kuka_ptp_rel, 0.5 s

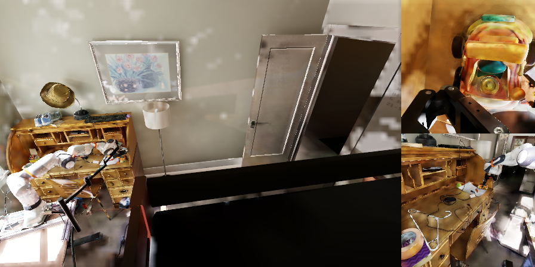R joints -59 72 7 -51 7 141 -65, 520 -690 41, 32 -18 -93, -3 98 -20, 69. Camera -1436 -919 1466, 79 -31 -53, -37 -93 0

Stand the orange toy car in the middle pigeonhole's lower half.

PTP_REL {A1 5.12, A2 0.70, A3 -8.39, A4 0.14, A5 1.02, A6 2.46, A7 20.26}
GRIP(29.1)
